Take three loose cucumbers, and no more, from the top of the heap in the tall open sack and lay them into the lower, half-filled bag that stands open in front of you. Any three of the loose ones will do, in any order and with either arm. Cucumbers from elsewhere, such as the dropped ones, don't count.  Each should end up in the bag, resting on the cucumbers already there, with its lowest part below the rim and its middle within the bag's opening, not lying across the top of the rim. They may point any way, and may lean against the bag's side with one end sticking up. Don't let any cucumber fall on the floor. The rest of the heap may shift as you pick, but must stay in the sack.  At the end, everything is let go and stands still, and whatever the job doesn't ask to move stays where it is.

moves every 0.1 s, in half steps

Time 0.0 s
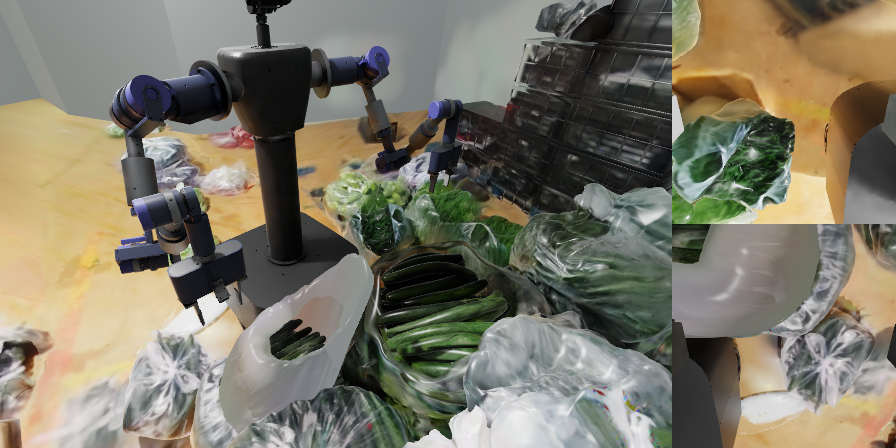C534 R424657388498600500425499434090e382641427 L600656546499600499423498436090e567642593

R550498507498490493500e527498506
R686478527493466472500e600490523
R834434572485438448500e677470546 L499498499
R731440557488458462500e622476535 L499498499
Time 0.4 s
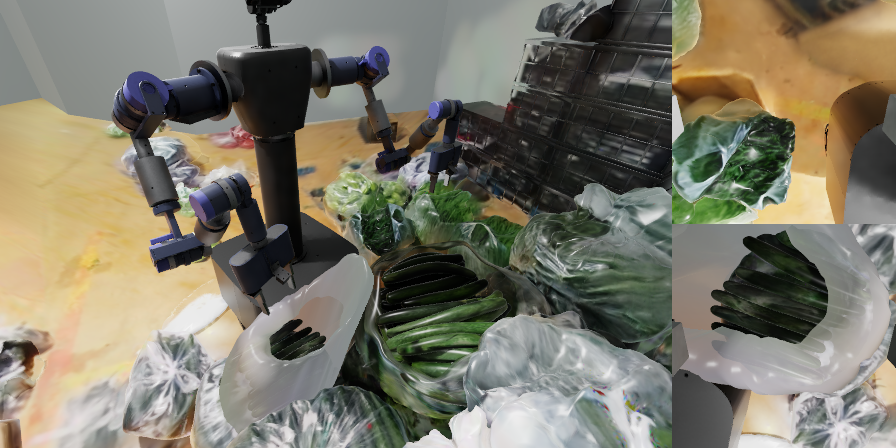C534 R465652396519598496447507415090e402638433 L600656546499600499423499436090e567642593

R748400592484454458500e630456541
R692418573488464468500e599464533
R723372623482454460500e616444545
R663400590484468470500e584456532
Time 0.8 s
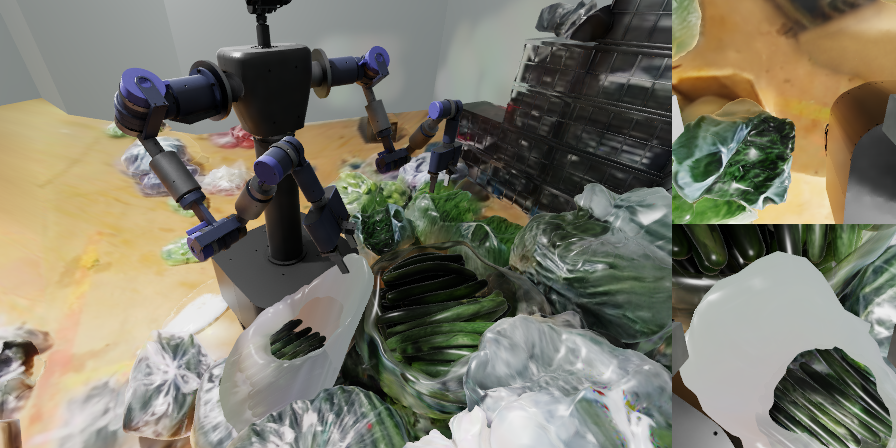C534 R509632416544590495478506403090e423629441 L600656546499600499423499436090e567642593

R664374623483464468500e587446541
R645382614483468471500e577446540
R576426571492482482500e542470525
R515478511500498494500
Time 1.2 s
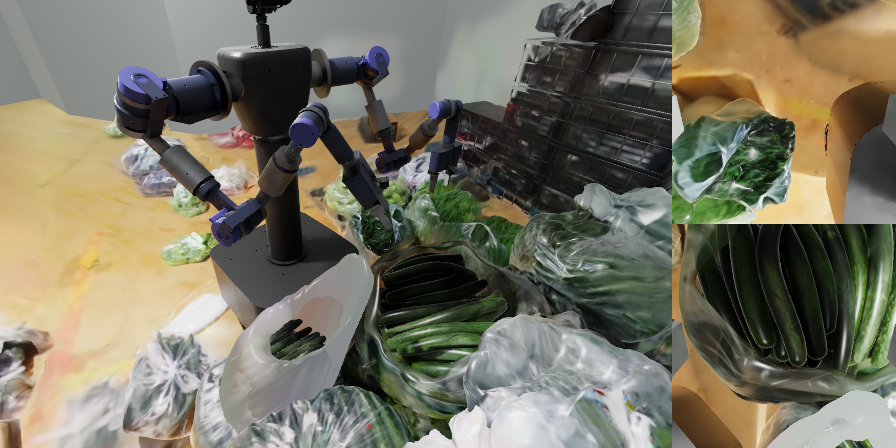C534 R530616434557582497496499400090e435622446 L600656546499600499423499436090e567642593

R503490500
R503490500
R503490500
R503490500
R501494499
R500496500
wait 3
R505502497e503498500
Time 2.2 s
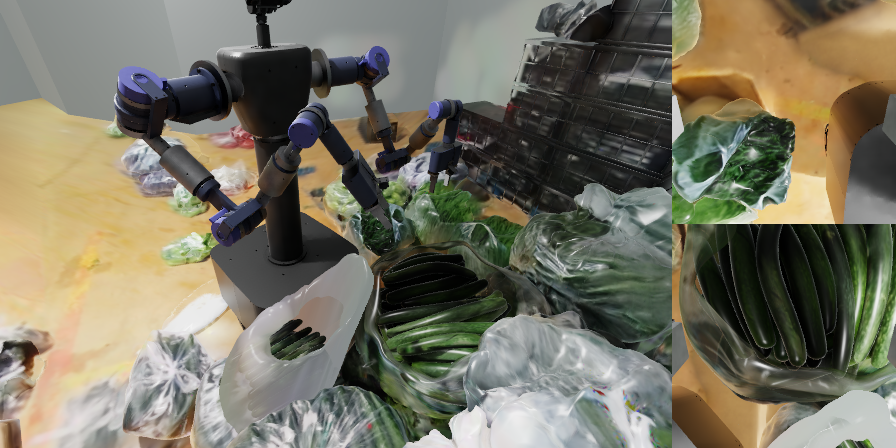C534 R530616433557582497495499400090e435622447 L600656546499600499423499436090e567642593

R522508488501502501500e509492502
R540514477503502503500e517484505
R556522470504504504500e525476509
R568534467506504505500e528472511
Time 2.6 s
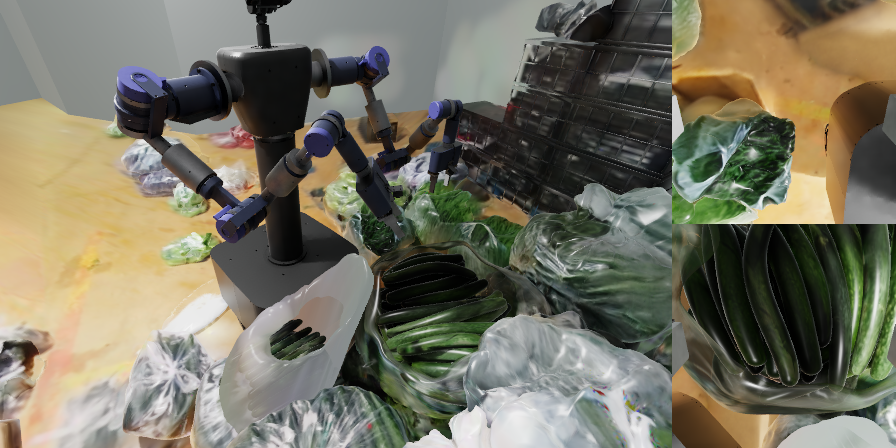C534 R540621428555583498493502400090e439618448 L600656546499600499423499436090e567642593

R575546468506502505500e532466512
R575558476505502507500e533462517
R574568489503500511500e535458518
R571574505503496511500e536454516
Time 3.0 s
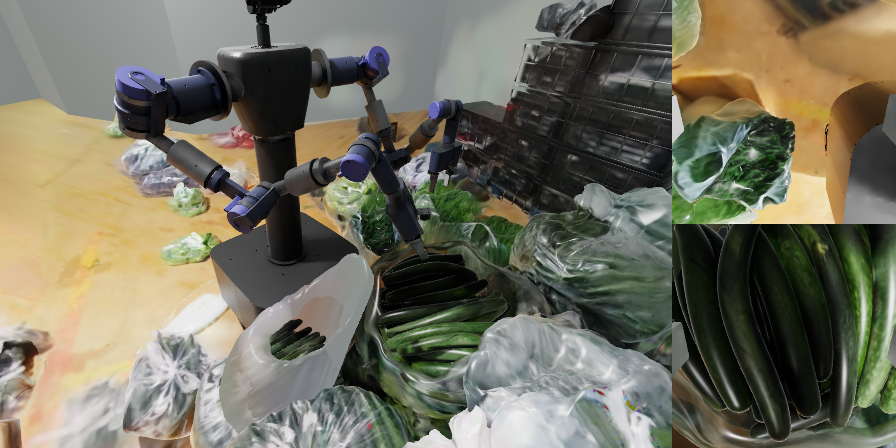C534 R555634423550587500492505400090e446610451 L600656546499600499423499436090e567642593

R563578519501492511500e532456518
R553576531499488510500e529458518
R545574543499486510500e526460518
R534566549499488510500e523464516
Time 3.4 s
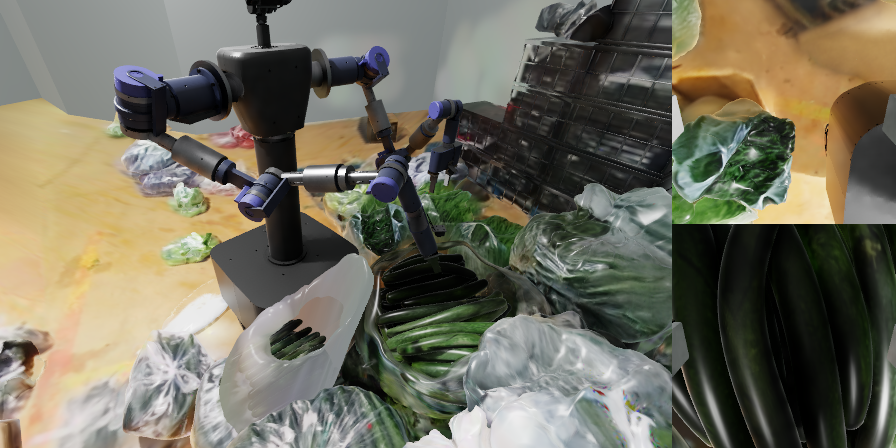C534 R566651430542590504500504400090e452602454 L600656546499600499423499436090e567642593

R524550545499488507500e518470513
R516538539499490504500e513478512
R508520524499494501500e507488507
R505508510e504494501
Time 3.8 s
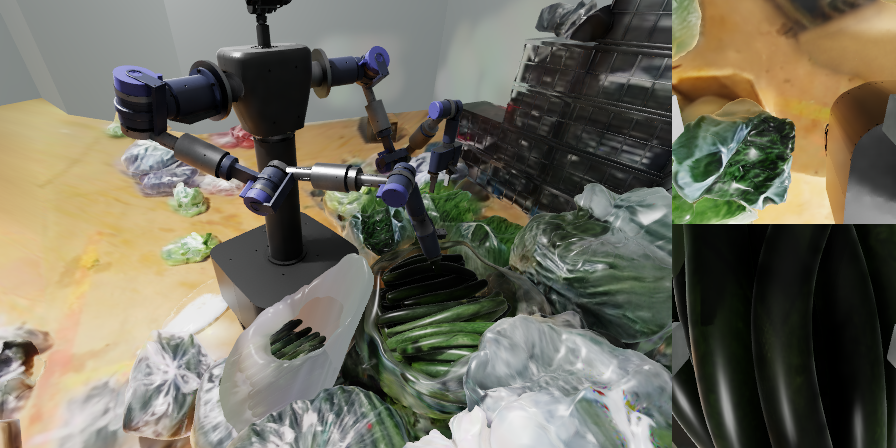C534 R569658437539592505506503400090e454598457 L600656546499600499423499436090e567642593

hold
hold
hold
hold
R500502500500500500460
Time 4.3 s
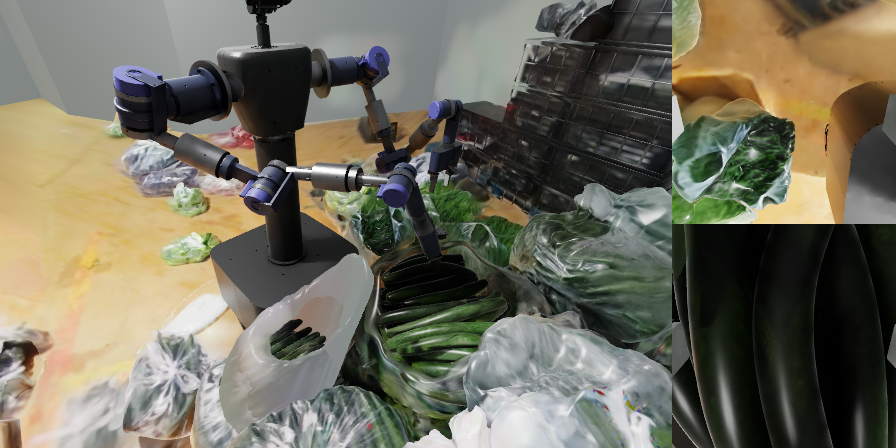C534 R569658437539592505506503400081e454598457 L600656546499600499423499436090e567642593

R500504500500500500460
R500508500500500500474
R499510499500500500491
R499512499
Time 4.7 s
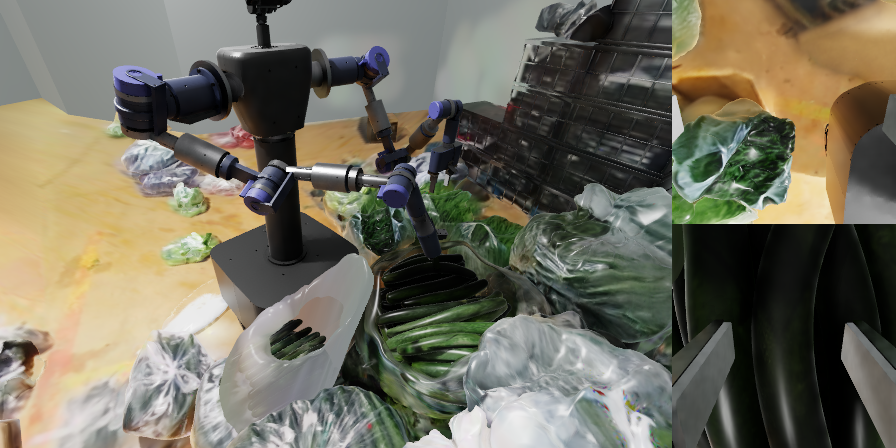C534 R569659437540592505506503400048e454598457 L600656546499600499423499436090e567642593

R500512500
R500512500
R500510500
R500508497e498502485
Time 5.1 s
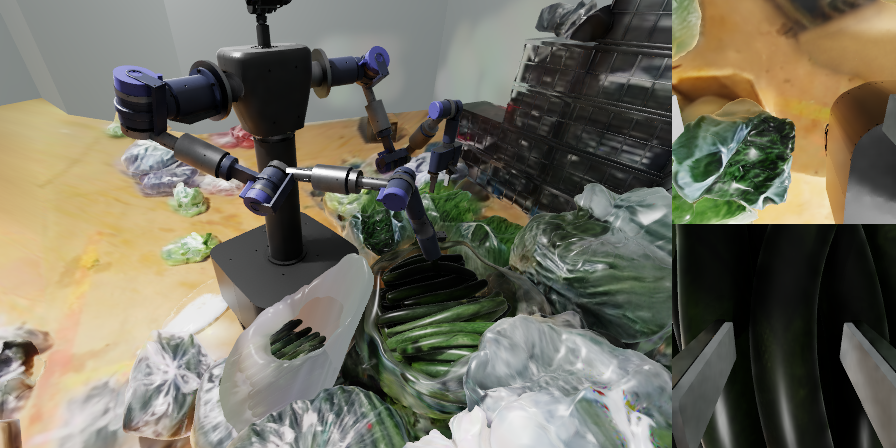C534 R569661437540592505506503400047e454598456 L600656546499600499423499436090e567642593

R500508494e498502482
R498508490
R500506492
R500504494
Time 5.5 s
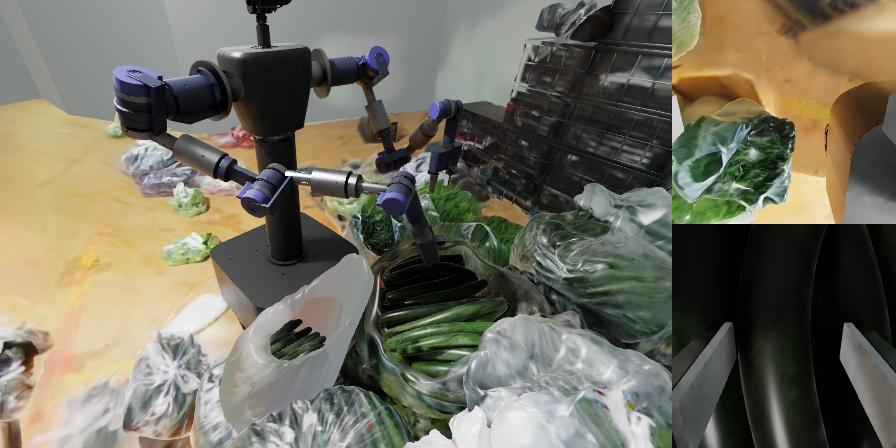C534 R569663436539592506506503400047e453599454 L600656546499600499423499436090e567642593

R500504497
R501504496
R500504494
R498504496
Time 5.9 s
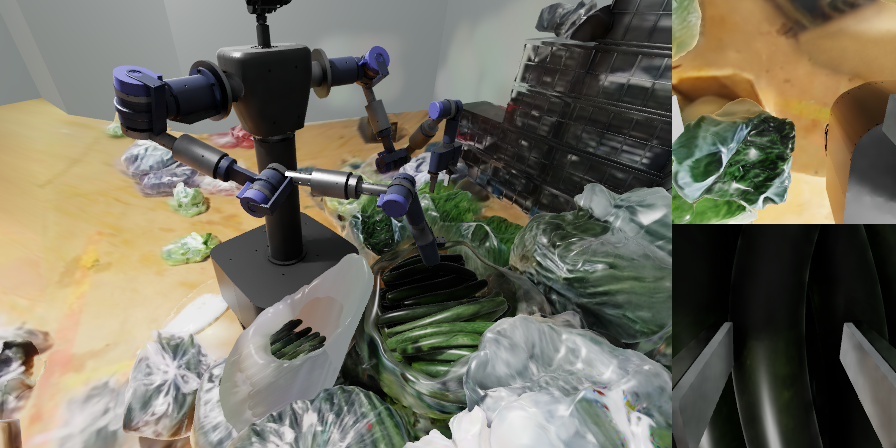C534 R569664435539592506506503400047e453599454 L600656546499600499423499436090e567642593

R500506497
R500506497
R500504497
R500504497
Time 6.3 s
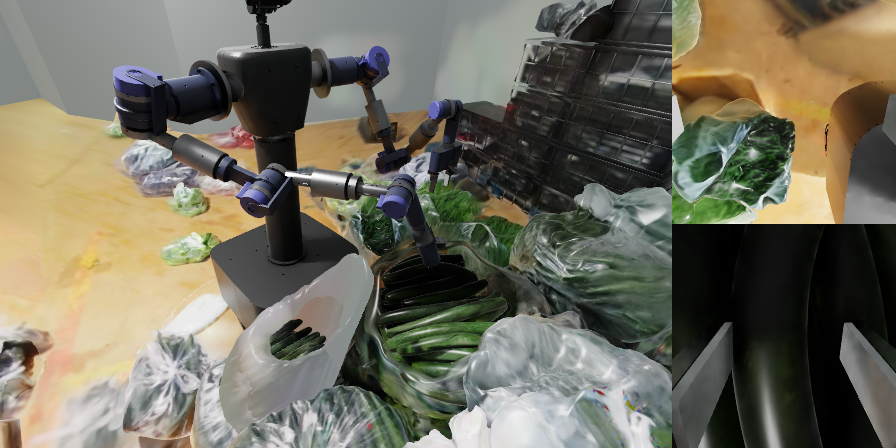C534 R569664435540592506506504400047e453599453 L600656546499600499423499436090e567642593

R500504497
R500504497
R500506497
R500506497
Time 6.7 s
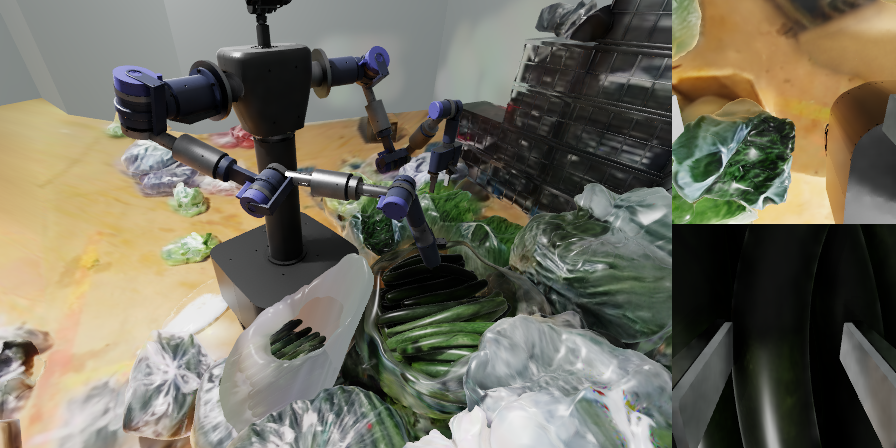C534 R569664435540591506506504400047e453599453 L600656546499600499423499436090e567642593

R500504497
R499506499
R499506499
R500504497500500500460e499500489
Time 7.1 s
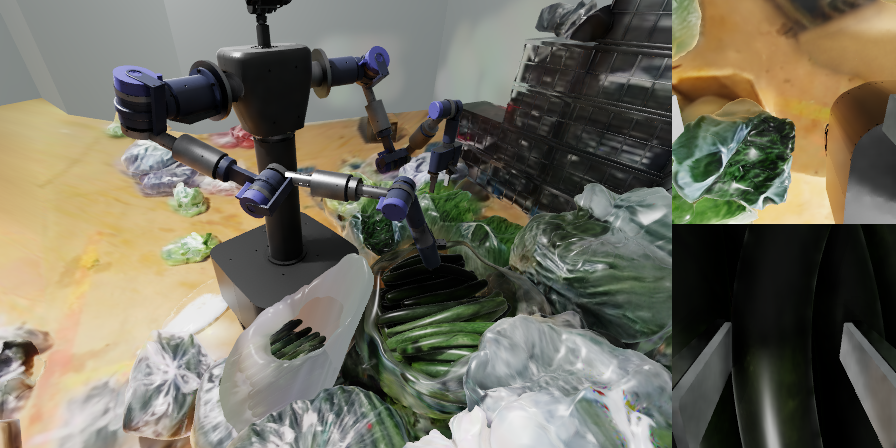C534 R569665435540591506506504400041e453599453 L600656546499600499423499436090e567642593

R500500497500500500460e499498489
R498502496499500501465
R500500500500500500466
R500500500500500500466
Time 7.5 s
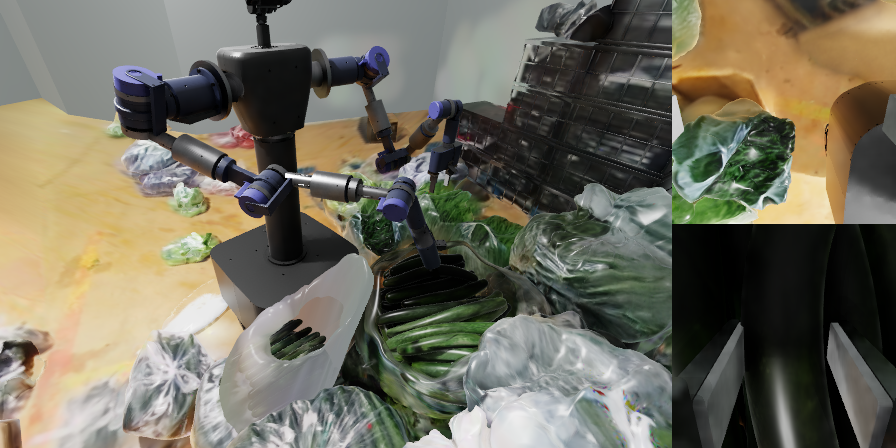C534 R569666434540592505507503400035e453599452 L600656546499600499423499436090e567642593

hold
hold
R500488500
R500478500
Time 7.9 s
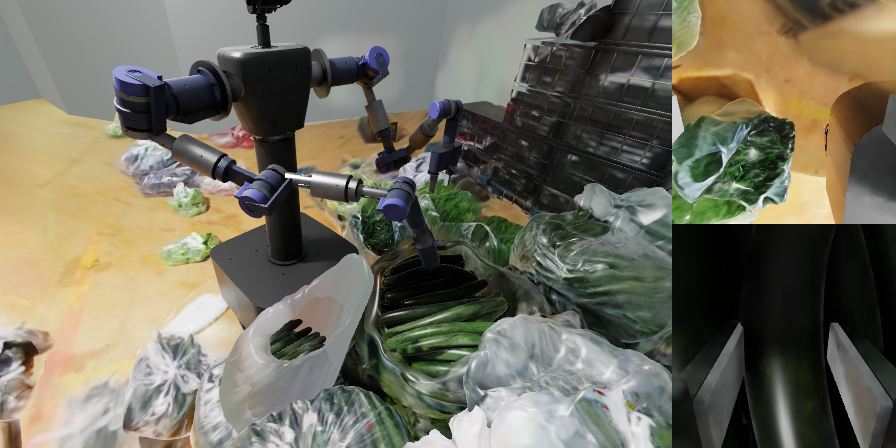C534 R569665434539592506506504400035e453599452 L600656546499600499423499436090e567642593

R490460502499502501490
R480446501500504503490
R452446503500510506490
R426446501499518507490
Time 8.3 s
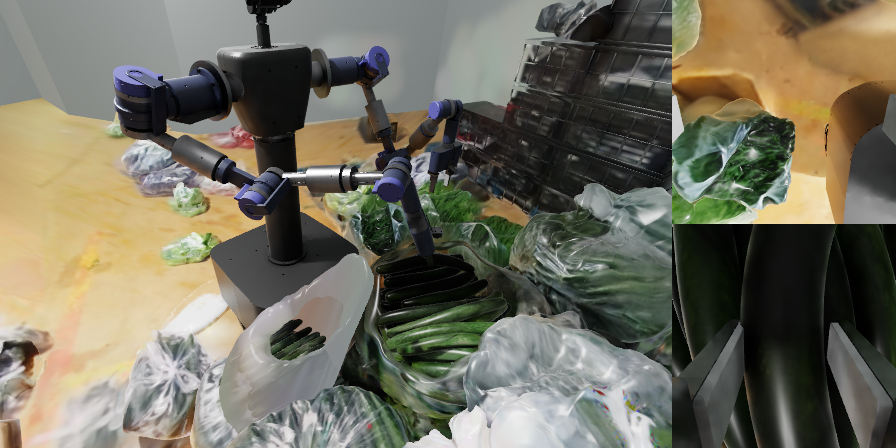C534 R562653433537593503499503400035e451603454 L600656546499600499423499436090e567642593

R412448505500520508490
R410444505500520508490
R407442505499520510490e477534496
R410444505499520510490e481526485
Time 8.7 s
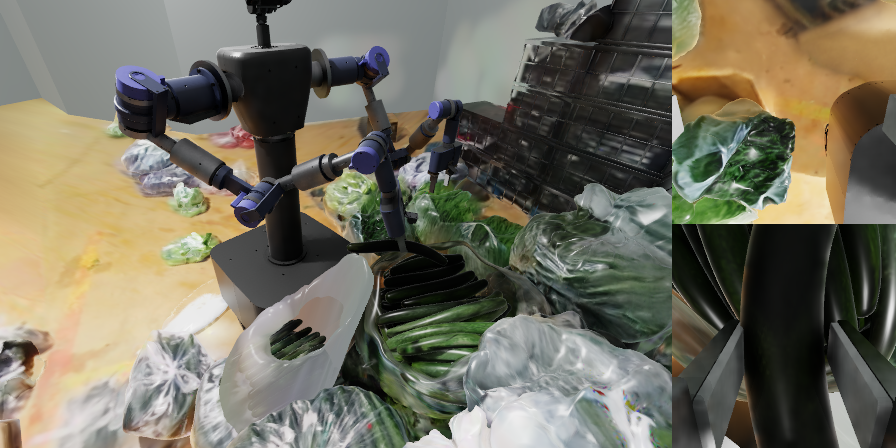C534 R542641435530595498484503401035e447611457 L600656546499600499423499436090e567642593

R408442501498520509490
R407442502498520509490
R415446502499520510490
R424452501500518508490e497498479
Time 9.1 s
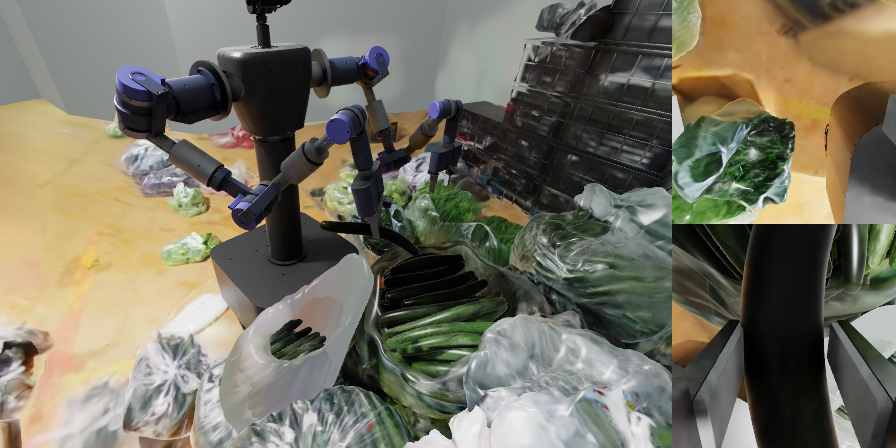C534 R523629436523597493469501405035e445613456 L600656546499600499423499436090e567642593

R460472502500508503490e496500480
R490492499
hold
hold
R476512479500508503490e488512486
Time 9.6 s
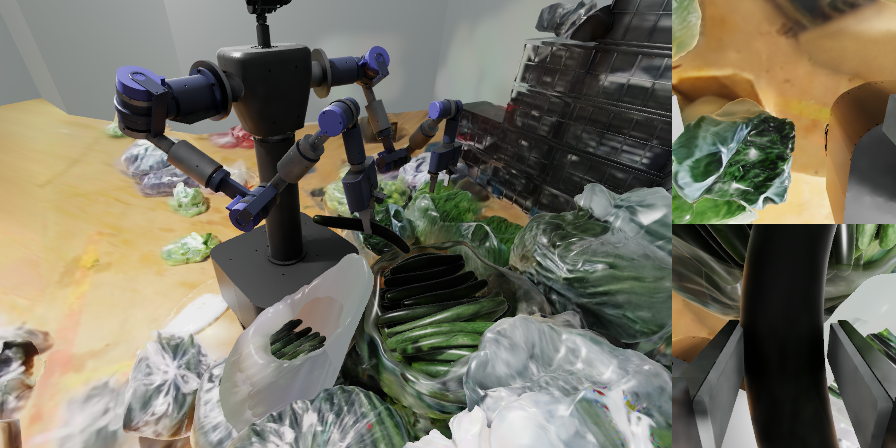C534 R519627435521597492465500406035e442615452 L600656546499600499423499436090e567642593

R406546429503526511490e451544450
R319580381503544521490e402576412
R256592367499554528490e358590394
R235580385495554530490e337580397
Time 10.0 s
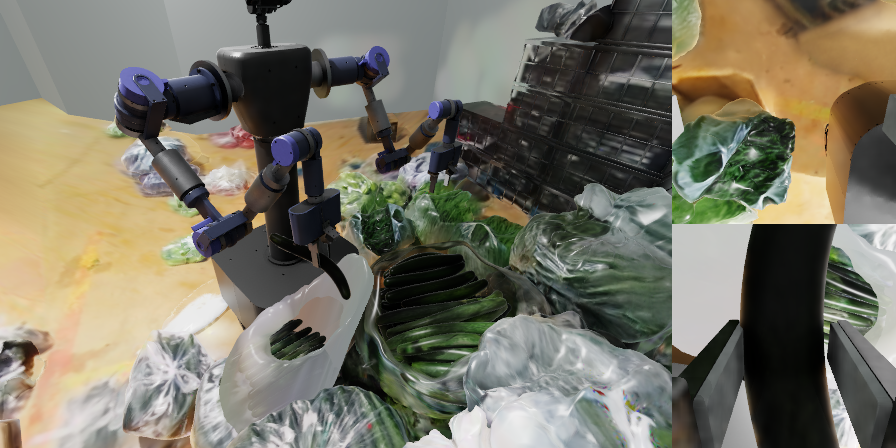C534 R479642412503599488438492422035e423628437 L600656546499600499423499436090e567642593

R265558418492544527490e347558419
R343532456491528519490e397532450
R437512484498510509490e458512481
R487502496
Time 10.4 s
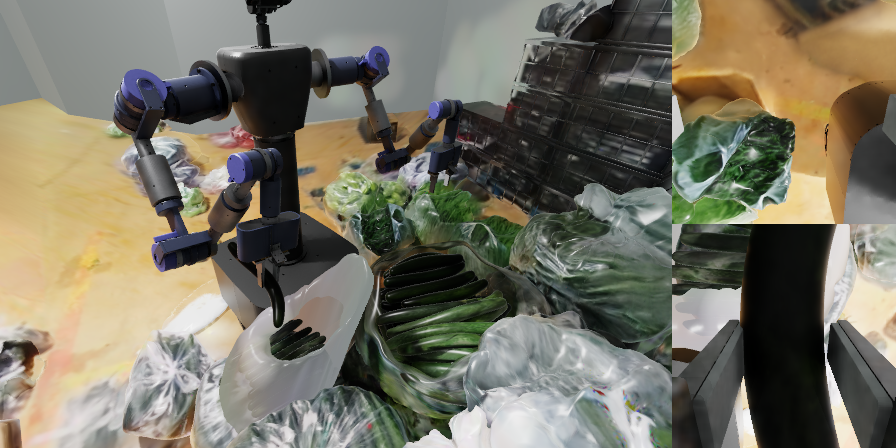C534 R452648404489598485427482434035e404635427 L600656546499600499423499436090e567642593

hold
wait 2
R505508497e499502501
R515532489e492508506
R527562479499500501490e482514511
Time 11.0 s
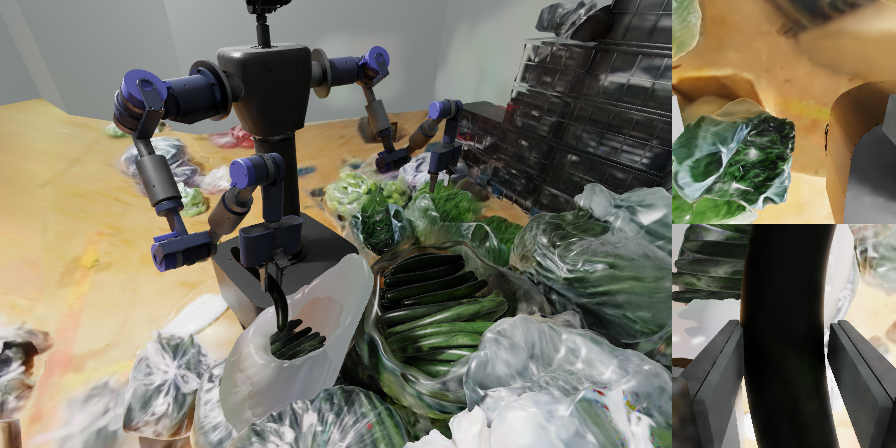C534 R455652402490598485427482434035e403636427 L600656546499600499423499436090e567642593

R535594473e475518515
R538620472499498501490e468522520
R536646475e463524523
R525662482e460526523
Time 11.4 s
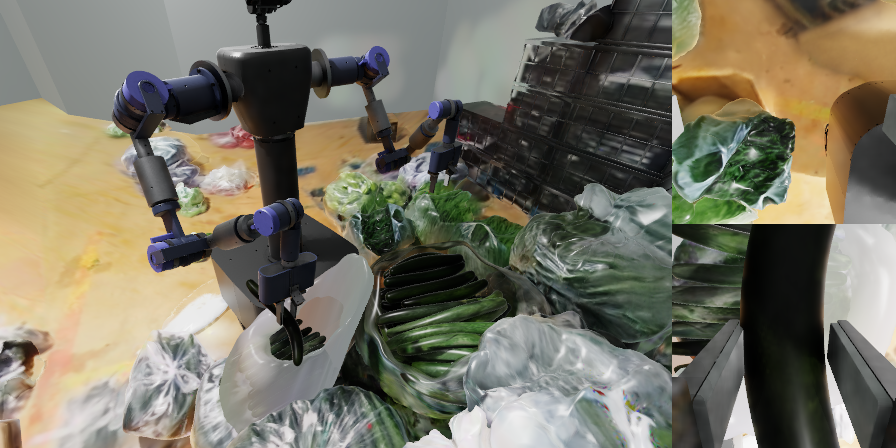C534 R462679396489598484427481434035e396640431 L600656546499600499423499436090e567642593

R511668488e459524525
R498666496e460522523
R490652502501500499490e464518522
R481632507e467516519
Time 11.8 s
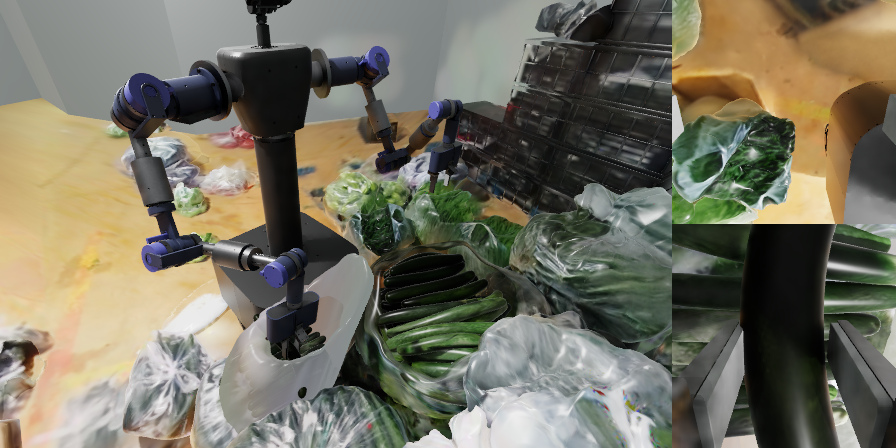C534 R462713395489598484427482434035e389644436 L600656546499600499423499436090e567642593

R478600507501502501490e477510514
R486560504e486506509
R495522503e495502503
hold
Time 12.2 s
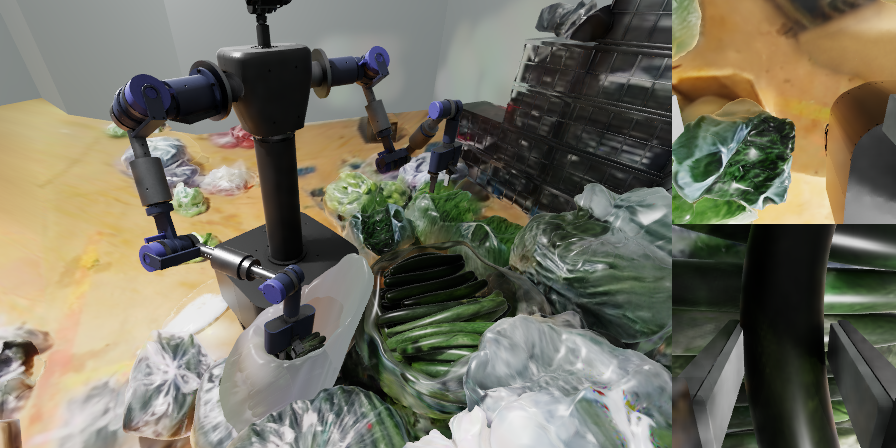C534 R459725397489598485427481434035e386646438 L600656546499600499423499436090e567642593

hold
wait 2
R500508500
R500518500
R500520500
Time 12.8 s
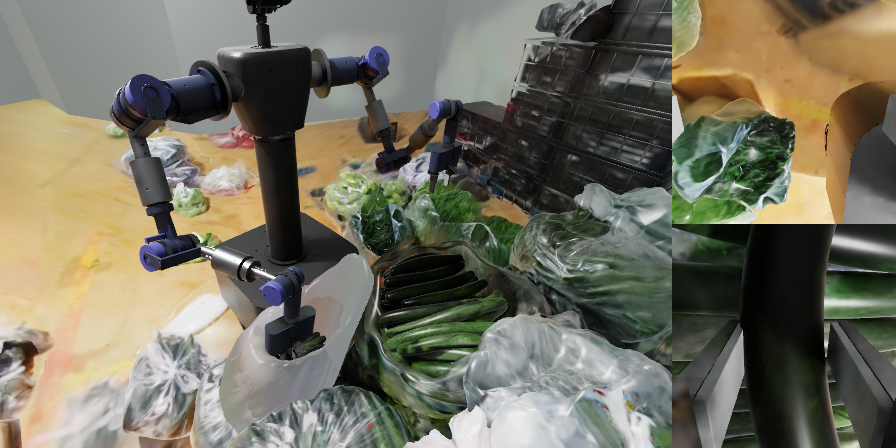C534 R459727396489598485427482434035e386646438 L600656546499600499423499436090e567642593

R500518500
R500516500
R500514500
R499512501
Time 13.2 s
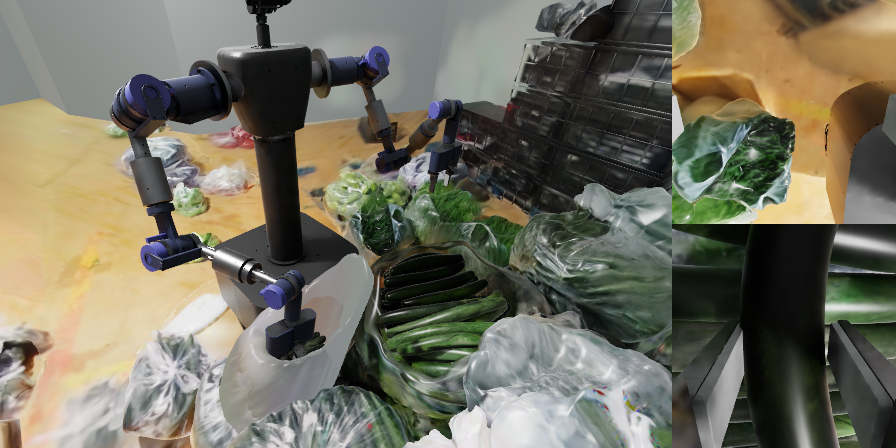C534 R459729396489598485427482435035e386646438 L600656546499600499423499436090e567642593

R499512501
R500510500
R500508500
R500506500500500500516
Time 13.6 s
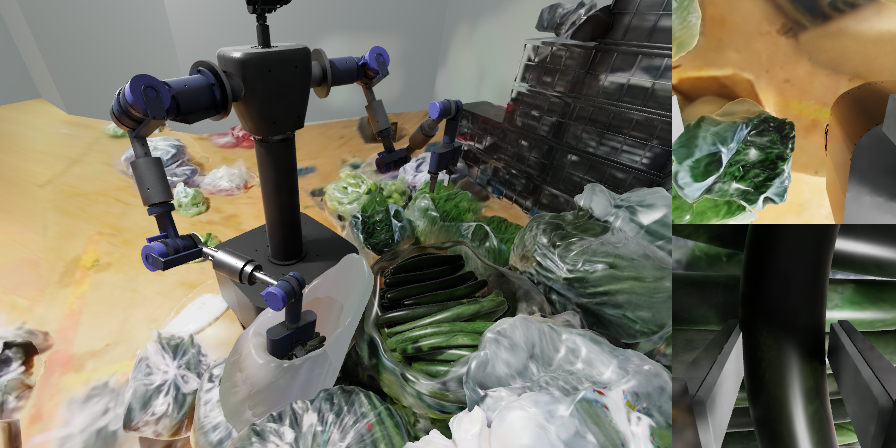C534 R460731396490598484427482435037e387646439 L600656546499600499423499436090e567642593

R500502500500500500516
R499502501500500500511
hold
hold
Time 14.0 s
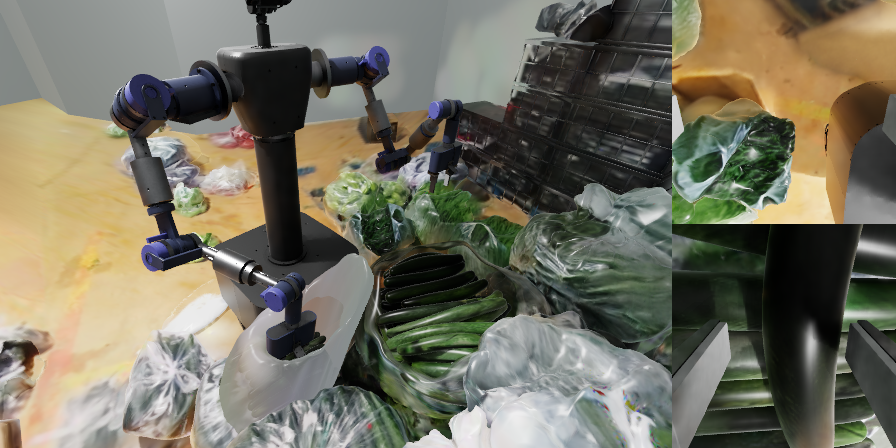C534 R460731396489598484427482435052e387646439 L600656546499600499423499436090e567642593

hold
R500480500
R500458500
R500438497
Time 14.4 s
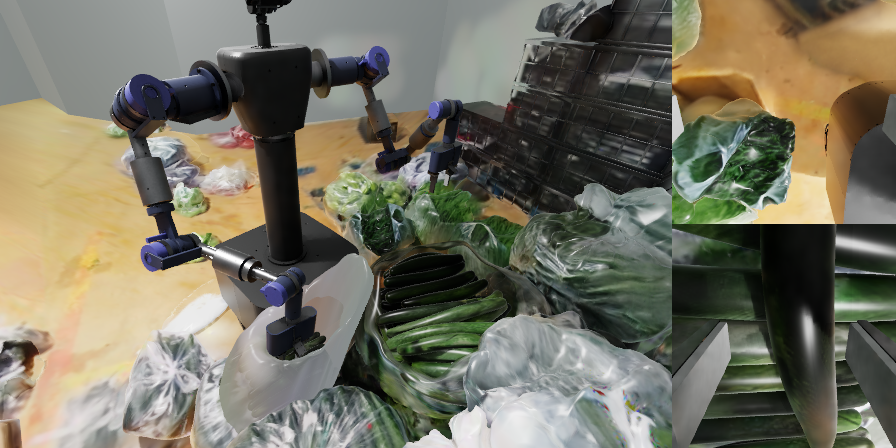C534 R460726397489598485427482434052e386646438 L600656546499600499423499436090e567642593

R500424497
R501410499
R503398497
R503394497
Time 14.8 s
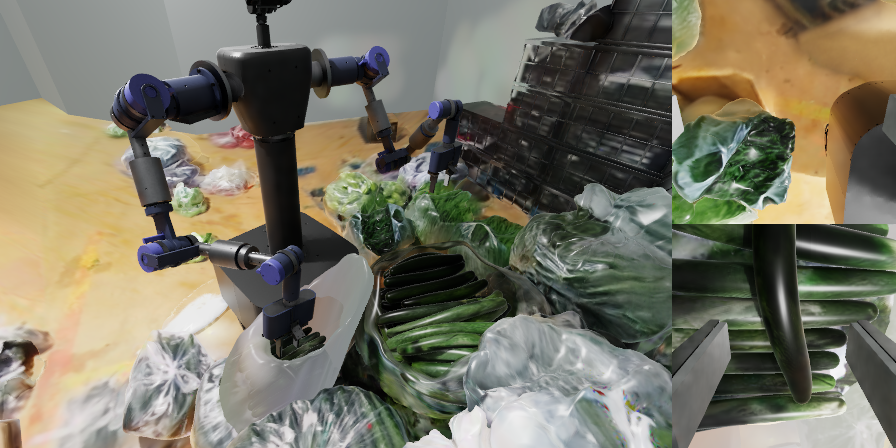C534 R460706397489598485427482434052e387644435 L600656546499600499423499436090e567642593

R503394497
R509398505503496494500
R516398515502494491500
R519398520502494489500
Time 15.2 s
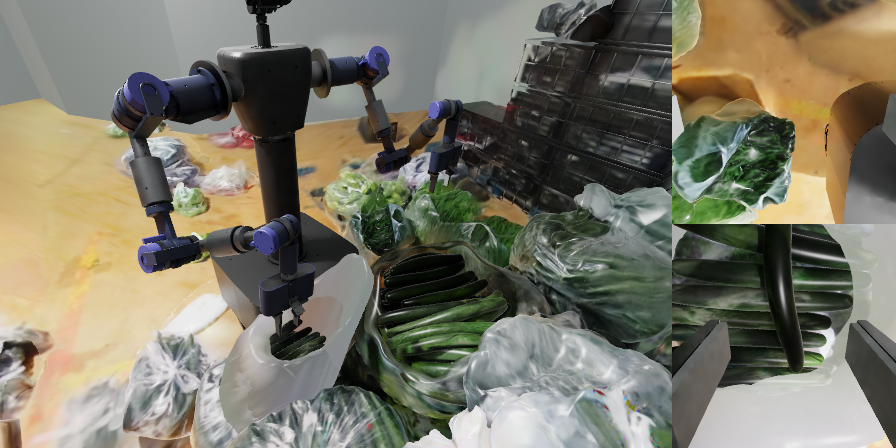C534 R462684399494599486428486432052e391641431 L600656546499600499423499436090e567642593

R522400523504492487500
R522402523504492487500
R524400524504492487500
R528400525504492487500
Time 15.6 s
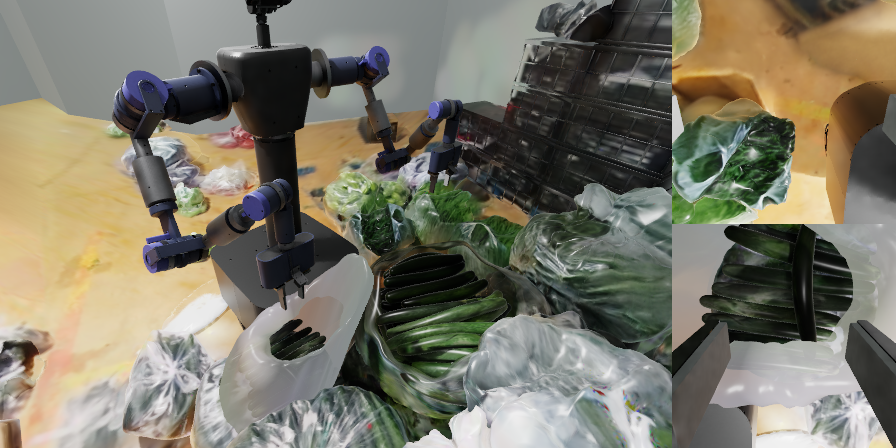C534 R467662404504599489431494428052e398638428 L600656546499600499423499436090e567642593

R530400527504490487500
R548414530498482487500
R567424533492476485500
R576432536489472485500
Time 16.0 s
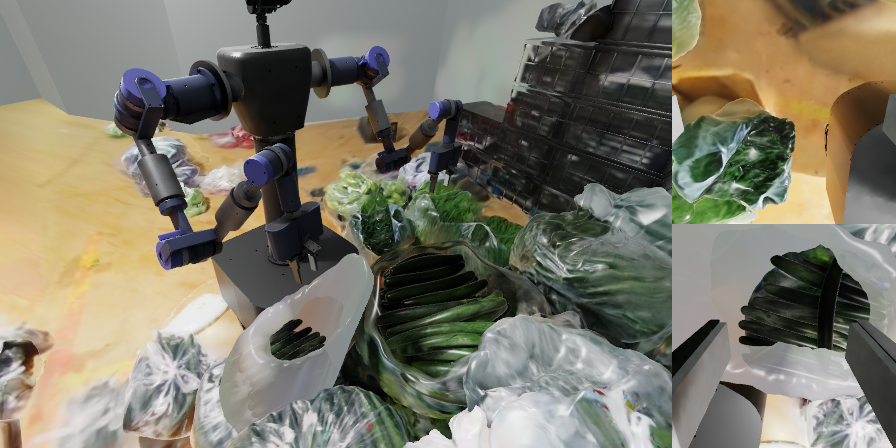C534 R478645410515598488442499419052e409632426 L600656546499600499423499436090e567642593

R577440534488470486500
R578442536486470485500
R580440537488470484500
R580440537489470485500
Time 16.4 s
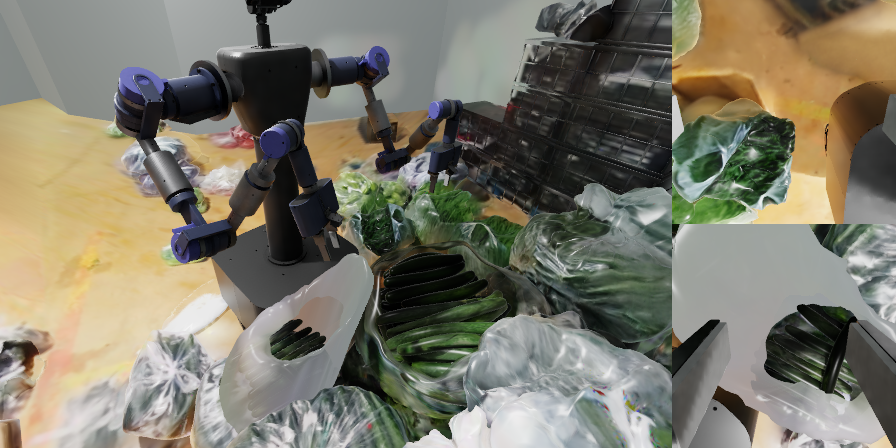C534 R495632418529594484462497408052e419626426 L600656546499600499423499436090e567642593

R578442536488472486500
R571446532489474488500
R559456527491478489500
R532476515495488493500
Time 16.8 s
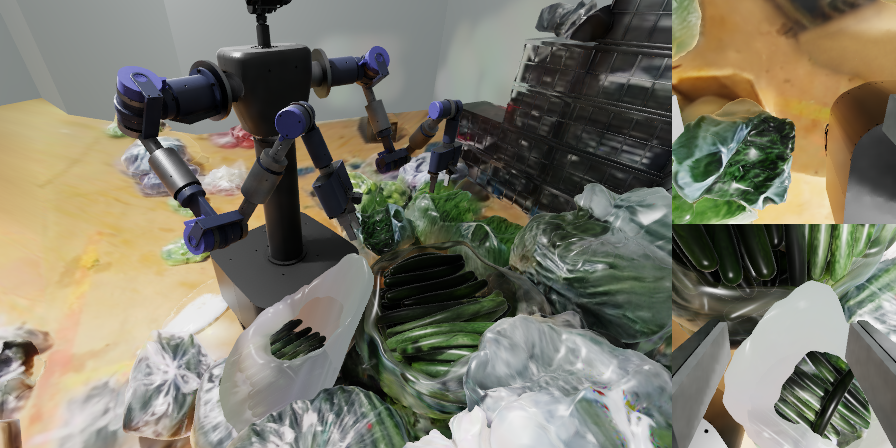C534 R509622424540590484478492403052e427621427 L600656546499600499423499436090e567642593

R509492505
hold
hold
R506502500e501500501
R524502497e510496509
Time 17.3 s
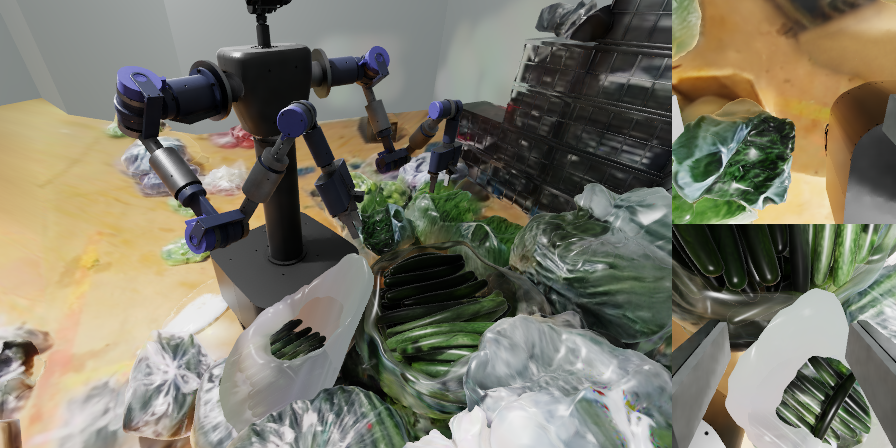C534 R511622424540590484479493403052e428620428 L600656546499600499423499436090e567642593

R549504493503500497500e521492519
R570506493e530488530
R586512494504502498500e539482538
R596520498504500498500e545478543
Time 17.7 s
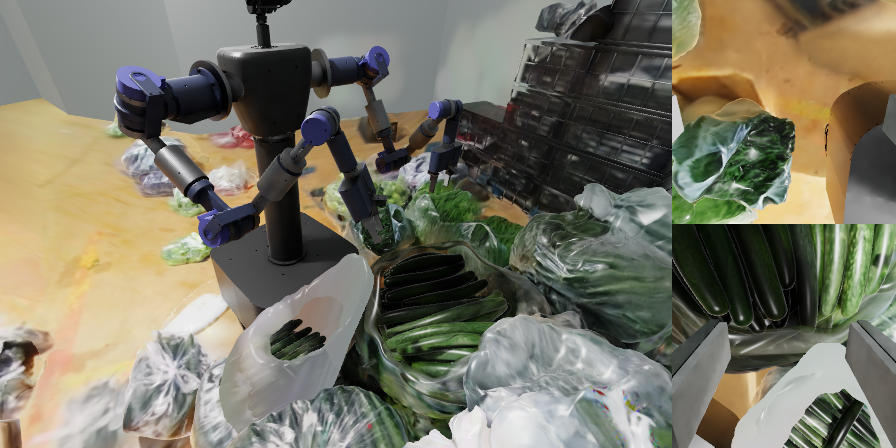C534 R527624423542590486479495402052e435617434 L600656546499600499423499436090e567642593

R602532503501496501500e547476550
R603542512500494503500e547472556
R602552524497492503500e547468561
R592562535495490506500e544468561
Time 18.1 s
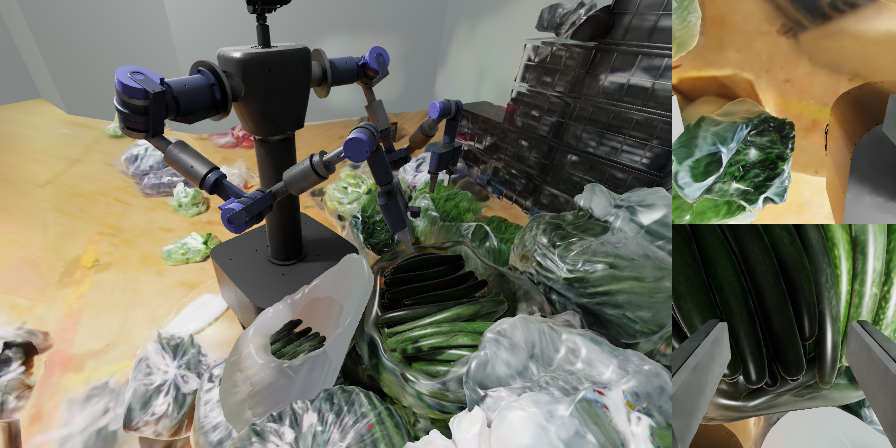C534 R548635425540591487484493402052e444611446 L600656546499600499423499436090e567642593

R585568549492486509500e543464563
R574570561489482509500e537464563
R559568566489480509500e530468559
R549564568489478509500e525470552
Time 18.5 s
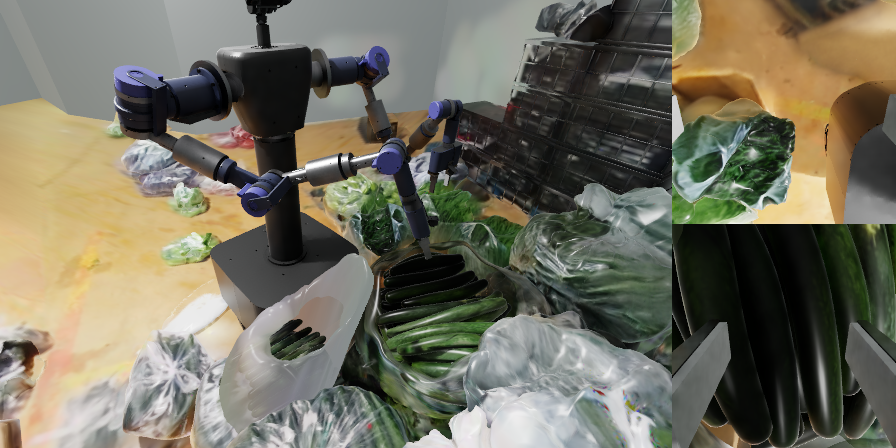C534 R563650437536592485498485401052e452604458 L600656546499600499423499436090e567642593

R538558569490478508500e521472548
R526548561492482506500e515480540
R517536547493486505500e510484531
R510520528496492502500e505490518
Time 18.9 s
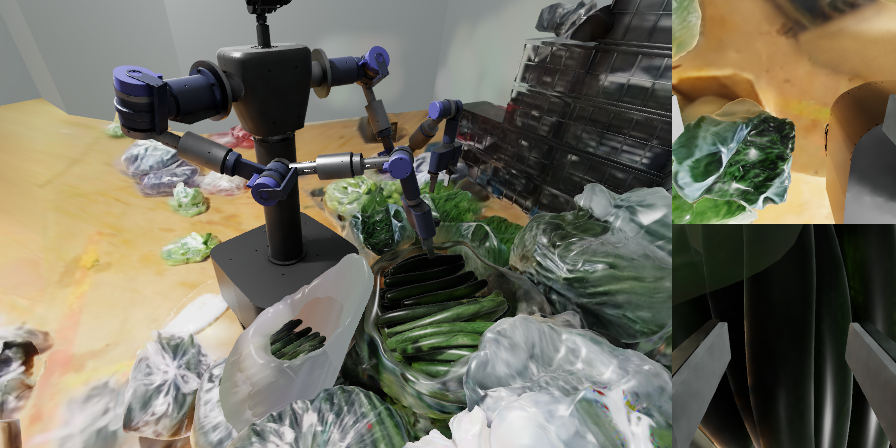C534 R567659448534593484511480403052e455600466 L600656546499600499423499436090e567642593

R503506511e502496507
hold
hold
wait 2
R501508499
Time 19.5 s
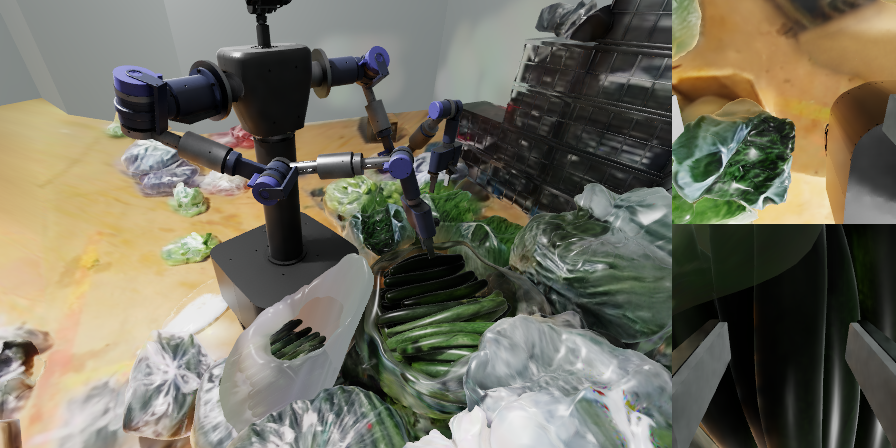C534 R568660449534593484511479403052e455600466 L600656546499600499423499436090e567642593

R501514499
R500508500
R501508499
R501512499
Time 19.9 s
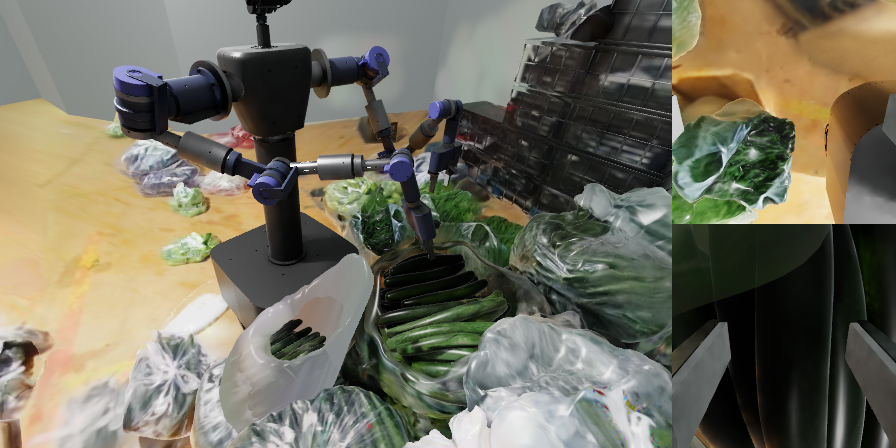C534 R568662449534593484512479403052e455600466 L600656546499600499423499436090e567642593

R501508499
R501506499
R500508497
R501510499
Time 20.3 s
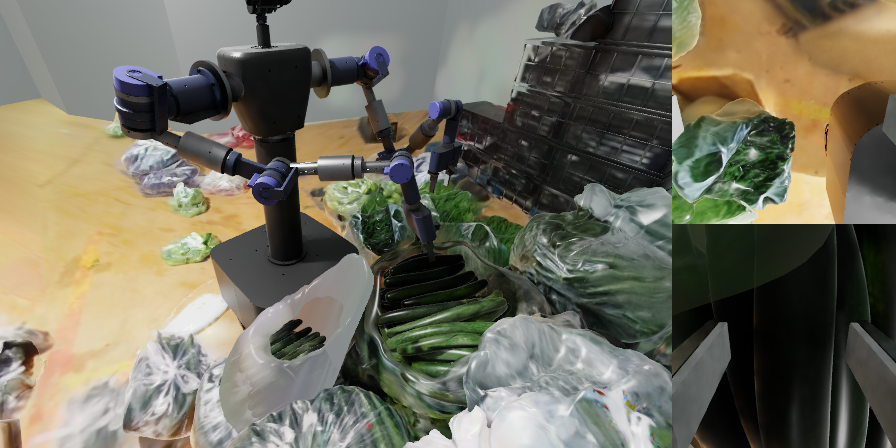C534 R569664449534593484512479403052e455600466 L600656546499600499423499436090e567642593

R501508499e501498487
R501504499e501498487
R501504496
R500506497
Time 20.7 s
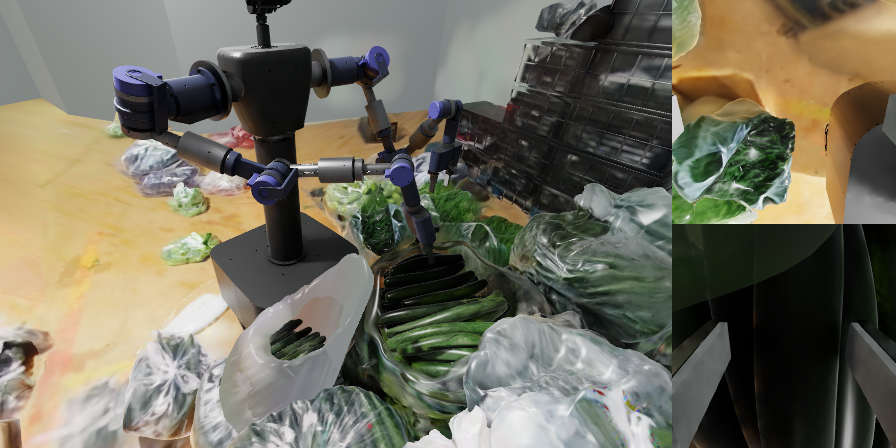C534 R569665449534593484512479403052e455600465 L600656546499600499423499436090e567642593

R500506497
R501506499
R500504500
R500504500
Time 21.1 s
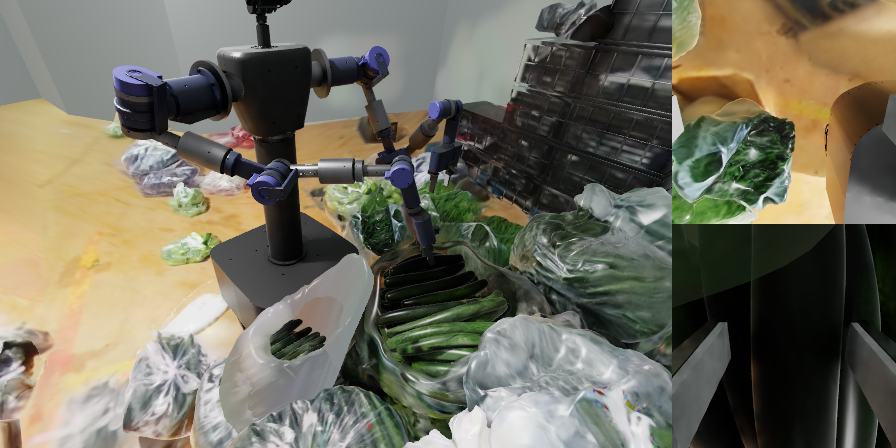C534 R569666448534593484512479403052e455600465 L600656546499600499423499436090e567642593

R501506499
R501504499
R500504500
R501504499
